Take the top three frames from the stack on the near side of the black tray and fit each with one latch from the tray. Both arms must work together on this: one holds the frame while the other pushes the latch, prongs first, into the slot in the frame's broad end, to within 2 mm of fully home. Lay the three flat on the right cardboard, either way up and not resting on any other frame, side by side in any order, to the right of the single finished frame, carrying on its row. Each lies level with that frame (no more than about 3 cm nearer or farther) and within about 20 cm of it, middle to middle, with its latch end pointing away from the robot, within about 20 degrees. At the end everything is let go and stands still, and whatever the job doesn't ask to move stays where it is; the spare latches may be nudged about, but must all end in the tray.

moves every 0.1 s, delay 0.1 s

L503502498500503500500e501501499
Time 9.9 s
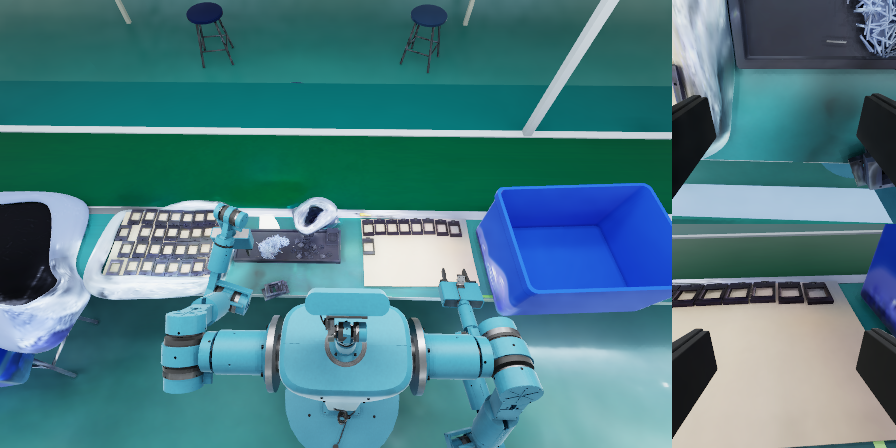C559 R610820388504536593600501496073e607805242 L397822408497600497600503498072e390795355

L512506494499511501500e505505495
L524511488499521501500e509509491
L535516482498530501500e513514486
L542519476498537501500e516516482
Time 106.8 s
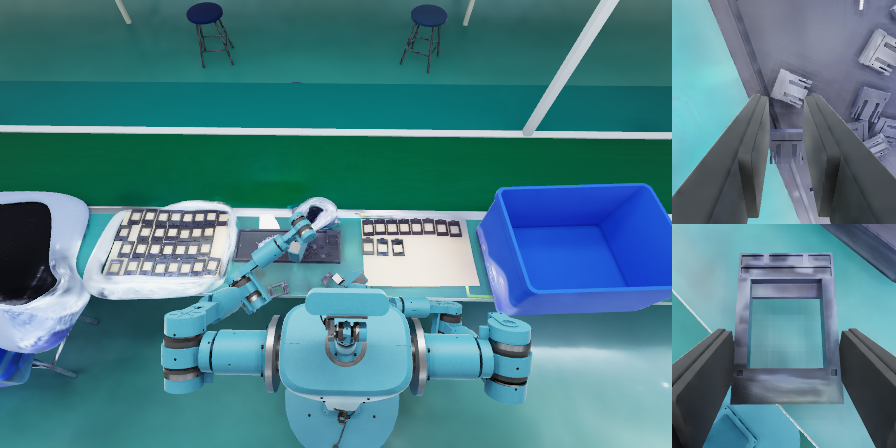C559 R493838380460582541572500569051e594801340 L461839413496600503537499593017e412789364

L537499468501533503490e530512482
L534496472502528502490e526510483
L527495477502521502490e521508486
L516497486501513501490e513504491
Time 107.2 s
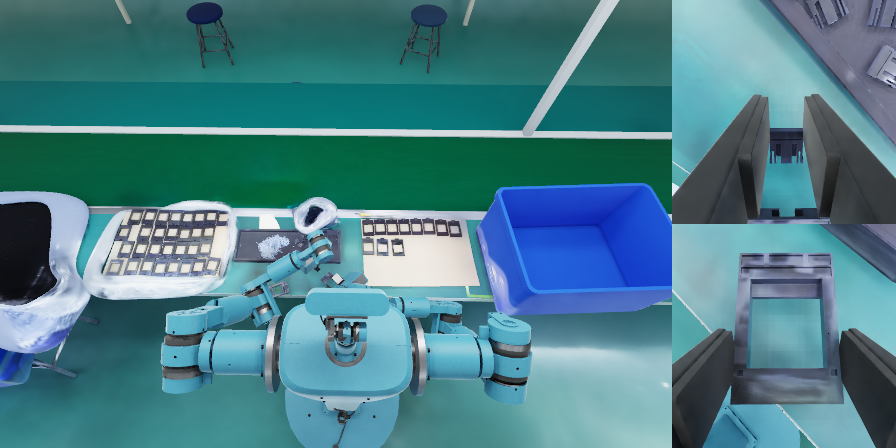C559 R493838380460582541572500569051e594801340 L475839400494599508574499567017e423794357

L507499494500505500490e505502496
hold
hold
hold
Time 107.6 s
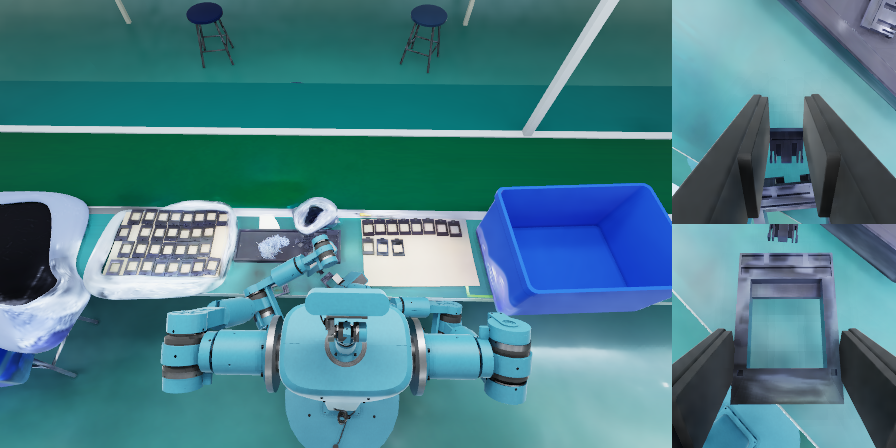C559 R493838380460582541572500569051e594801340 L478838397494599509579499561017e426795355

hold
hold
L501501499
L502501499
L502501499
hold
L501501499
L502501498
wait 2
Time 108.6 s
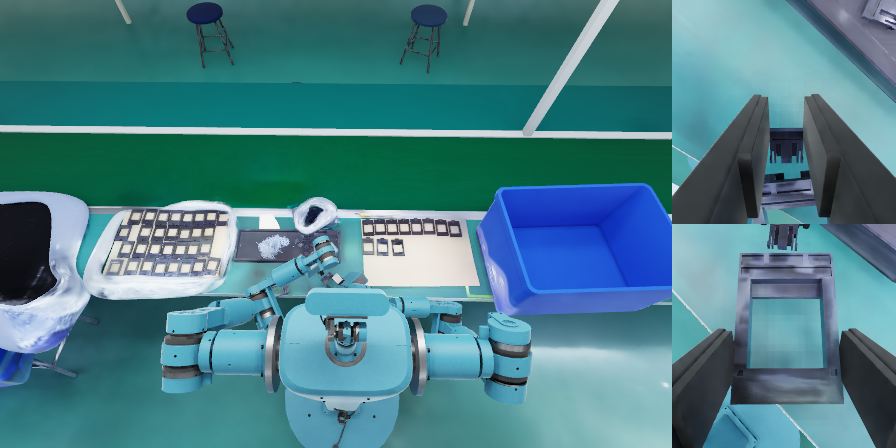C559 R493838380460582541572500569051e594801340 L479839396494599509579500561017e426795354

L502500499499500499490
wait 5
L501500499
L501500498501499501490
L502500498
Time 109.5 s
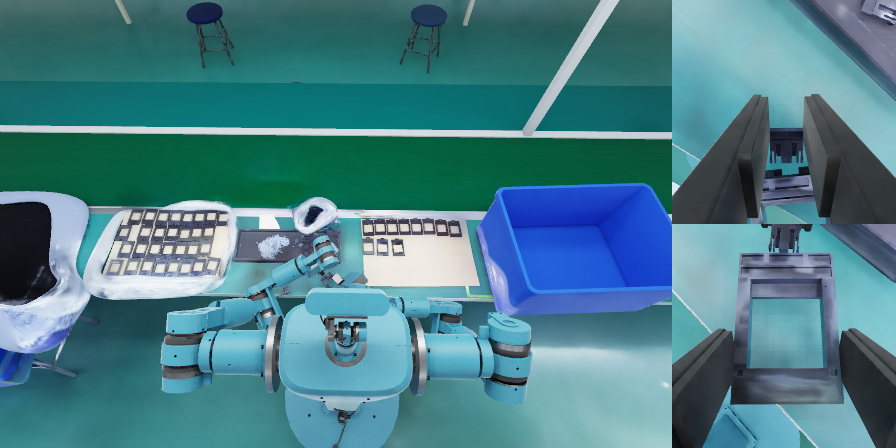C559 R493838380460582541572500569051e594801340 L479839396494599508579499561017e427795354

L503500497
L502499498
L502499498
L502498500
